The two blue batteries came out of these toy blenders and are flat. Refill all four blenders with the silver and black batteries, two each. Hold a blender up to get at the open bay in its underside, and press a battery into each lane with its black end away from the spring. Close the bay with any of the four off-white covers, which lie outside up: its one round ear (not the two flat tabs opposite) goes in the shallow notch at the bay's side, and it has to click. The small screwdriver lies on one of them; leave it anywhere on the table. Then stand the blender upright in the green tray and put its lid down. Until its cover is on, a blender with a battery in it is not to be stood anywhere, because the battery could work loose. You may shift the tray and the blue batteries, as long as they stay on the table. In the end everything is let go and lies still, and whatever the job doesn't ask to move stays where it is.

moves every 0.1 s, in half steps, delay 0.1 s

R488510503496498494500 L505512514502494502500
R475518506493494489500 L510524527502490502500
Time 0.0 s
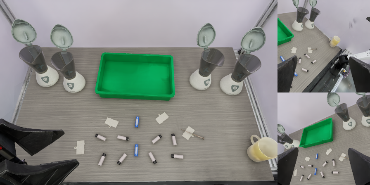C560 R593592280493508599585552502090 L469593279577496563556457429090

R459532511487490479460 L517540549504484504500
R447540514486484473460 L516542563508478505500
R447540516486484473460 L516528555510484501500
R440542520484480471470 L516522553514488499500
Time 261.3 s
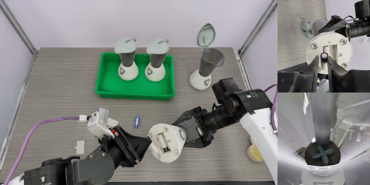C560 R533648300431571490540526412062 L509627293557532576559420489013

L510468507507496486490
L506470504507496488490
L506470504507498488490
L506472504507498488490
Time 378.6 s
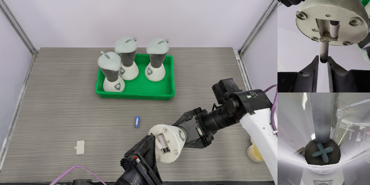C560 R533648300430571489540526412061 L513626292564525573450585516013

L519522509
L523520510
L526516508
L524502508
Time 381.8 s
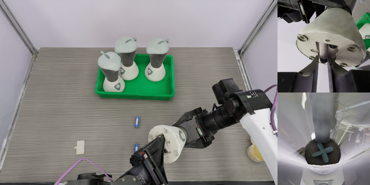C560 R533649300432572489541526412061 L520632293575528560457589512013

R498494498 L535554456483530513490
R498494498 L535554456485530513490
R498494498 L535554456485530513490
R498494498 L535554456485530513490
R498494498 L535566460487528513490
R498494498 L534580466491526515490
R498494498 L529568480493524516490
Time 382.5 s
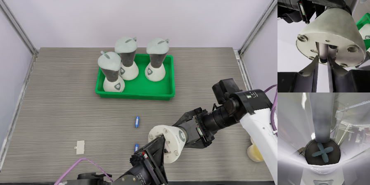C560 R533649300432572489541526412061 L520633293575527560458590512013

R498494500 L523556492493520518490
R496496498 L516540499492518522490
R496496496 L510524503493514520490
R496494494 L510524497493514520514
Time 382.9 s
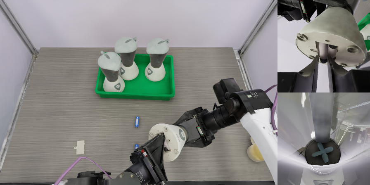C560 R534649301431572491539525411061 L520632295576526560458590513013

R497494492 L513526491493514518508
R499498492 L515530487493516516507
R501498492 L513536489493514518500
R500500494504496500490 L513536489493512516500
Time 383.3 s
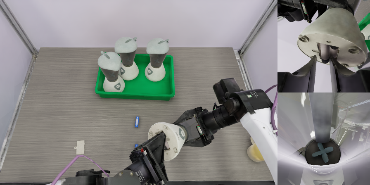C560 R533648301430571490538525411061 L520631295576527559457589514021

R500500494504496500490 L513534489491512515500
R500500494 L513534491491510513500
R500500496 L505518488493506512508
R500500496 L499500486495502510508
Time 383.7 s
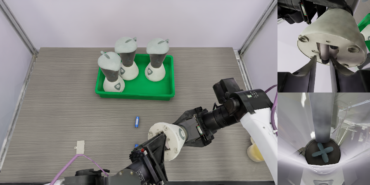C560 R533649301430571490538525411061 L520631294577529558456589514022

R500500496 L489490481495500510512
L477482482497496510507
R502502498 L471476478498496504505
R506506500 L462472477496496502500
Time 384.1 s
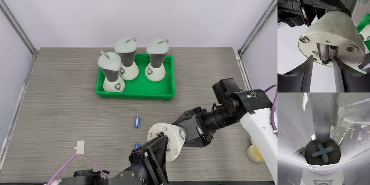C560 R532647300428569490539527412061 L520630291576533555452586515033

R508508501501502492490 L465474485498494498500
R508510503501502492490 L470474492496494498500
R508512505501502492490 L480472493496494496500
R508512505501502492490 L484472497494492498492
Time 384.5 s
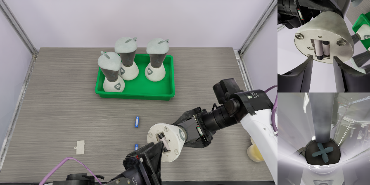C560 R532647300428568490539527412061 L517631289575538554448584514033

R508512505501502492490 L488470499494490498492
R508512505501502492490 L492472505492488499476
R508512505501502492490 L499480508492486501481
R506508504 L505492510492486505487
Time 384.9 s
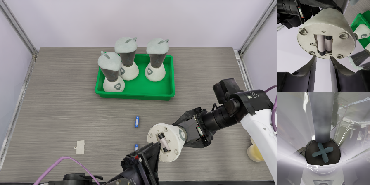C560 R533647300429570490539527412061 L516629288574542553445583510007

R504506502 L507496513492486505500
R502504502 L501494512496488502500
L501490514498488498500
L501488514498490496500
